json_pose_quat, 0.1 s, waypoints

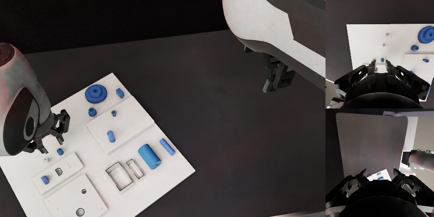R 339 -252 316, 2 -1 -100, -100 -3 -2, 85. L 398 191 67, 1 1 -100, 42 -91 0, 32. Camera 1 -6 797, 51 -10 -85, -20 -98 0
{"right": {"position": [0.339, -0.252, 0.316], "rotation": [0.004, -0.717, 0.697, -0.012], "gripper": 0.085}, "left": {"position": [0.398, 0.191, 0.067], "rotation": [0.001, -0.977, -0.215, -0.007], "gripper": 0.032}}

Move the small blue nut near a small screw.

{"left": {"position": [0.396, 0.182, 0.057], "rotation": [0.000, -0.975, -0.222, 0.000]}}
